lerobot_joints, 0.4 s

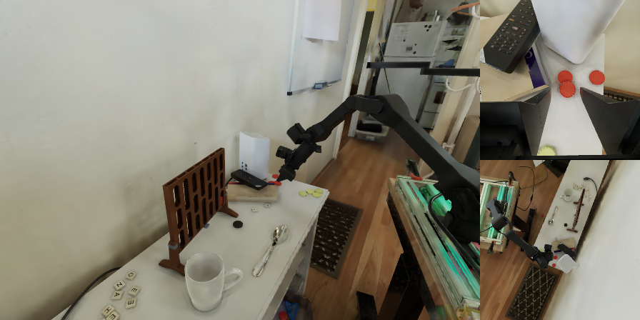R joints -39 147 100 -16 -19 -33, 469 -305 42, 54 -1 -84, -3 -100 0, 45. Camera 330 565 502, 32 -86 -41, -94 -35 1
{"j1.pos": -38.9, "j2.pos": 146.7, "j3.pos": 99.5, "j4.pos": -15.6, "j5.pos": -19.2, "j6.pos": -32.8, "grip.pos": 53}

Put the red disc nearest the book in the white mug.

{"j1.pos": -38.9, "j2.pos": 148.0, "j3.pos": 100.9, "j4.pos": -15.7, "j5.pos": -19.1, "j6.pos": -32.8, "grip.pos": 54}
